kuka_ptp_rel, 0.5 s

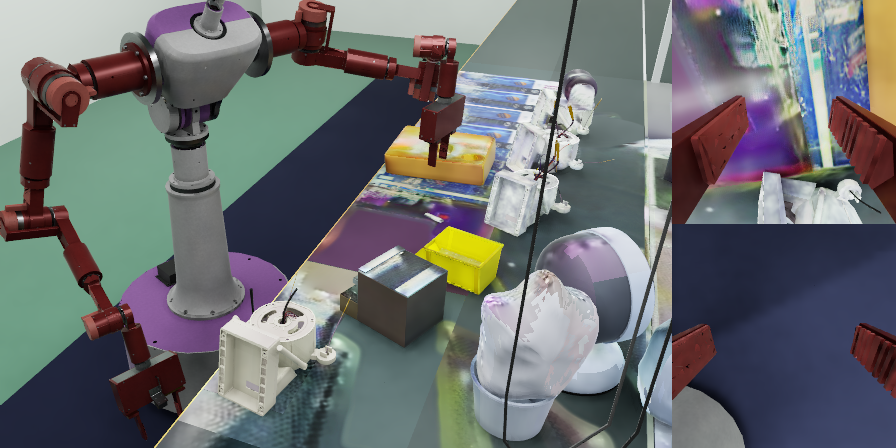R joints 118 -76 -87 -76 17 52 -7, 442 -410 -382, 32 -1 -95, -1 -100 1, 92. L joints -19 44 -27 -99 -84 109 118, 577 421 124, -4 -1 -100, -20 98 0, 53. Base. Camera 1585 -885 849, -64 59 -50, 68 73 0

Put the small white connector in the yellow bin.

L: PTP_REL {A1 -0.28, A2 12.12, A3 6.94, A4 8.61, A5 6.41, A6 -6.54, A7 7.83}
L: GRIP(52.5)
SET_base({forward 0.0, left 0.0, turn_left -0.31})
